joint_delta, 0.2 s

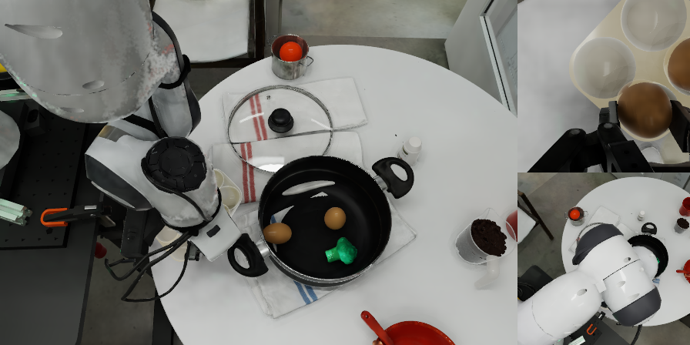R joints -24 51 6 -142 11 187 -25, 334 -102 45, -9 9 -99, 10 99 8, 43. Camera 451 -351 765, 0 46 -89, 100 -6 -2

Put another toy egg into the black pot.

R498496502497498495501460
